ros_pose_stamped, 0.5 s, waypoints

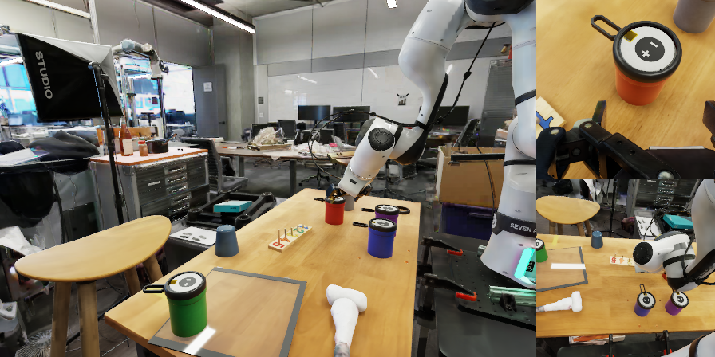R 465 -136 116, 39 -58 -72, -81 -58 2, 82. Camera 251 832 426, 46 -86 -23, -88 -48 -1
pose: {position: {x: 0.4653, y: -0.1356, z: 0.1160}, orientation: {x: 0.826, y: -0.420, z: 0.329, w: 0.182}}
gripper: {position: 0.0821}

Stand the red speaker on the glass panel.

pose: {position: {x: 0.4796, y: -0.1544, z: 0.1234}, orientation: {x: 0.819, y: -0.425, z: 0.341, w: 0.178}}
gripper: {position: 0.0828}
